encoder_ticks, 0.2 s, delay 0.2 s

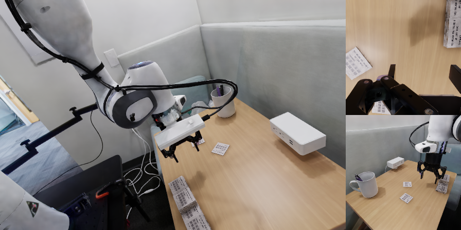R joints 11 27 0 -146 -7 177 -70, 423 98 73, 2 2 -100, -100 6 -2, 77. Camera 379 -370 503, 11 87 -49, 87 -32 -37
2174,2356,2045,387,1965,4059,1252,77

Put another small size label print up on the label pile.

2301,2501,2034,623,2014,3950,1390,77
